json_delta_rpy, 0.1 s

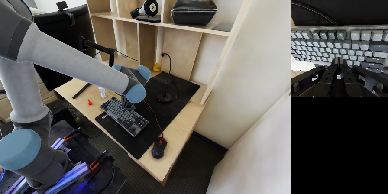R 437 -49 77, -32 33 -89, -21 -94 -27, 1. Camera 101 -463 630, 61 44 -66, 59 -81 0

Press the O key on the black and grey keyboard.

{"arm": {"position": {"x": -0.1, "y": 0.1, "z": -1.9}, "grip": 0.00}}
